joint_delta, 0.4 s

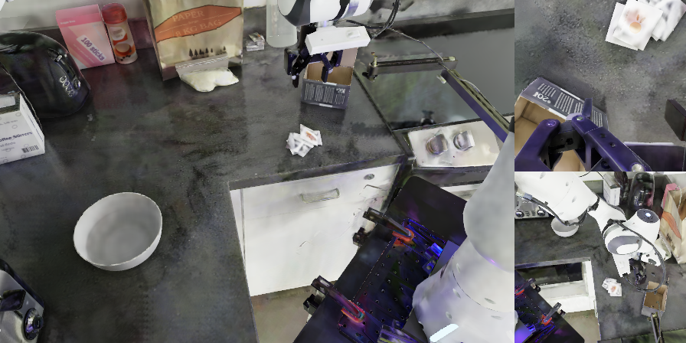R joints -25 21 -7 -119 5 142 -1, 503 -310 125, 1 1 -100, 58 81 1, 74. Camera 115 420 715, 40 -52 -75, -80 -61 0

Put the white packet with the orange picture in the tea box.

R468478544470498489278501
